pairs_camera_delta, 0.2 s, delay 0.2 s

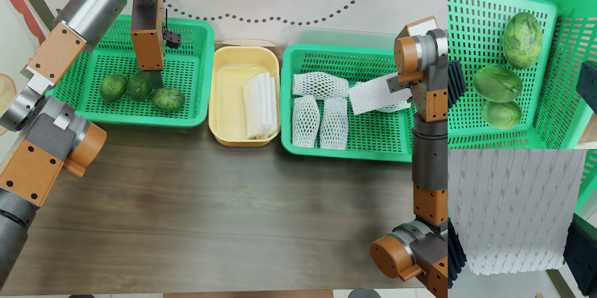R 372 -131 748, 23 0 97, -27 -96 7, 55. L -139 -174 789, -1 53 85, 7 85 -53, 82. Camera 823, 2 -34 -94

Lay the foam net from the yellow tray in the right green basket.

R: position x=+40 y=+49 z=+16 rotation rx=-9.7 ry=-8.6 rz=+17.5 grip=-3 | L: position x=+2 y=-1 z=-1 rotation rx=+0.3 ry=+0.5 rz=+0.3 grip=+1
